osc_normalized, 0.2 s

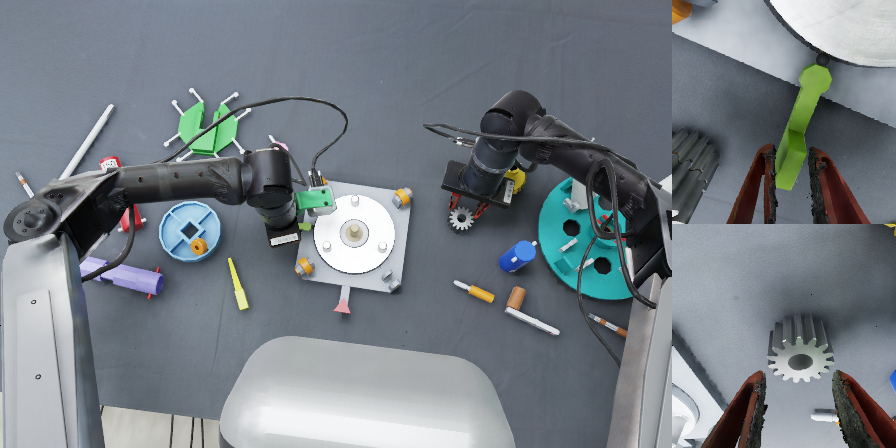R 469 -160 56, -25 6 -97, -22 -98 0, 33. L 419 143 36, 2 0 -100, -94 -33 -2, 16. Camera 159 23 1027, 26 3 -96, 10 -99 0

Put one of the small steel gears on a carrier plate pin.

[0.000, 0.000, 0.000, 0.000, 0.000, 0.000, 0.16, 0.003, 0.001, 0.004, 0.000, 0.000, 0.000, 0.61]
